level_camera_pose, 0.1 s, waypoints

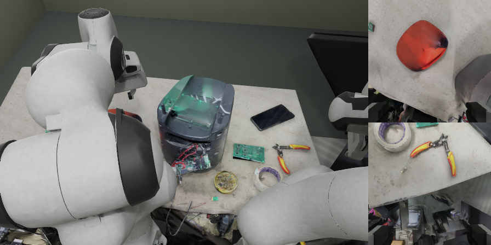R 520 791 580, 0 100 0, 31 0 95, 77. L -206 668 648, 1 100 -1, 94 0 33, 78. Camera 971, 0 77 64, 100 0 0
R630698395500600500531500595077 L449667412501600499594500533078

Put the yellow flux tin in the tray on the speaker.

R630698395500600500531500595078 L456667413501600499595500532078
